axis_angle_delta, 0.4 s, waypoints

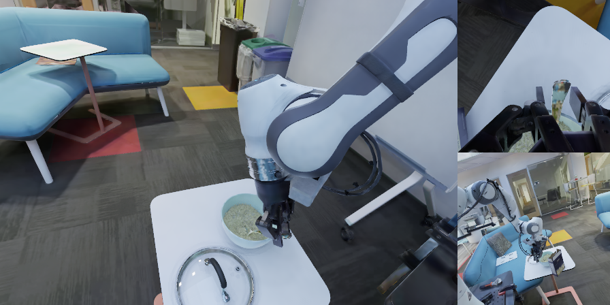R 406 332 93, -35 -15 -92, -35 94 -2, 31. Camera 226 661 546, 64 -51 -58, -55 -83 12

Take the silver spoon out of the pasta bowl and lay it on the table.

position: -0.2 0.0 -0.1; rotation: 0.80 -0.27 0.54 1.2; gripper: 3.0
